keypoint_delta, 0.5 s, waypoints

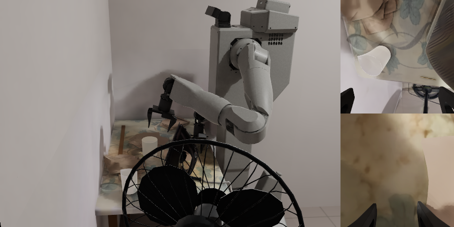R 152 876 1779, -8 92 -38, -99 -13 -11, 43. L -53 613 1492, -26 97 -3, 97 26 1, 89. Camera 893, 0 34 94, 100 0 0

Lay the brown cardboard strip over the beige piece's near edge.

R476454521505501501496500500 L500500500496499500504501500
